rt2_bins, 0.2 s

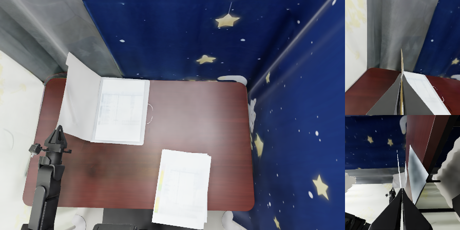R 23 -243 60, 97 25 -2, -2 1 -100, 0. L 395 314 204, 100 -6 7, -8 -97 24, 2. Camera 211 -120 1078, 27 1 -96, 3 -100 0

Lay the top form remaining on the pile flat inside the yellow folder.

0 128 128 129 129 128 128 255 128 128 128 128 128 128 255
